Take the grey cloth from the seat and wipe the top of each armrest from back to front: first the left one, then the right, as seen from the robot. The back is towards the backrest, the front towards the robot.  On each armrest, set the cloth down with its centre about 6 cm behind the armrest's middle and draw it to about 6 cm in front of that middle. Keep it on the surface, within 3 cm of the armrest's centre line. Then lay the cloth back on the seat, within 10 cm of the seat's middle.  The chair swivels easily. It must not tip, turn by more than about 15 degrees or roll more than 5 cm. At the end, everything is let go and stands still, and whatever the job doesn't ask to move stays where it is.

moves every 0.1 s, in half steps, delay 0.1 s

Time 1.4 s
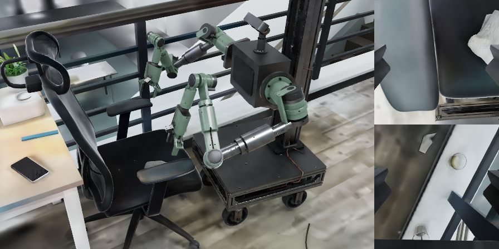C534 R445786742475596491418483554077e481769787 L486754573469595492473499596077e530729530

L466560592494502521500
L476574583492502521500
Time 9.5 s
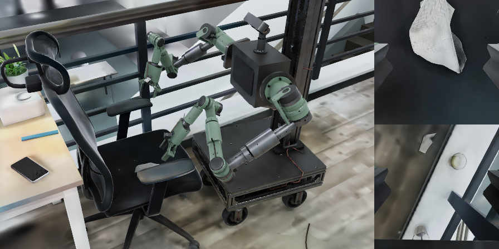C534 R445786742475596491418483554077e481769787 L473784600442581490483500599075e537750541

L441526491496478516500
L438532490495476515500
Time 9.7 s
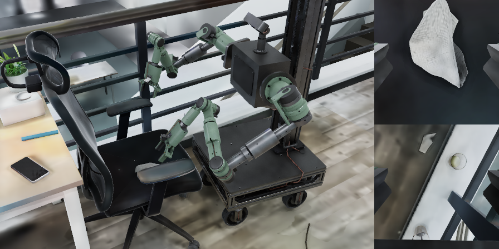C534 R445786742475596491418483554077e481769787 L468787599439578485475500597075e537750543

L437532492494476517500
L446542491492478516500
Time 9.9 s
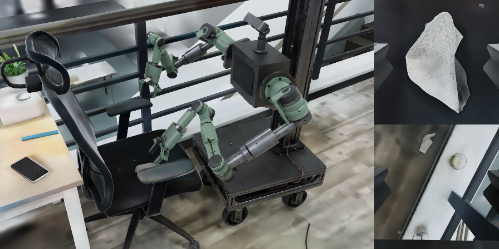C534 R445786742475596491418483554077e481769787 L461790598436574477466500594075e536752547

L456554492492482516500
L476562496493492512500
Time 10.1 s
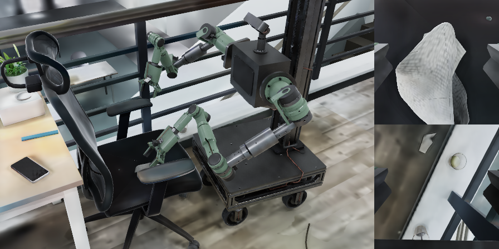C534 R445786742475596491418483554077e481769787 L455795597434569470459500591075e537754551

L494564500495498507500
L500550500
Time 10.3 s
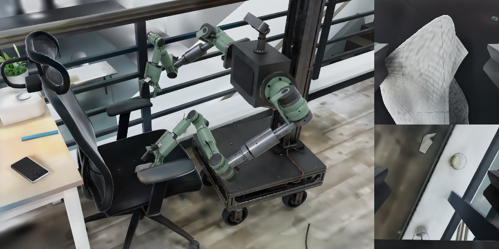C534 R445786742475596491418483554077e481769787 L453802597432565467457500590075e538756553

L502536501
L500518500
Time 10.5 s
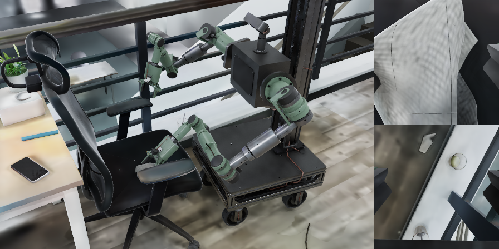C534 R445786742475596491418483554077e481769787 L453807597431565467456500590075e540758554

L500504500
hold
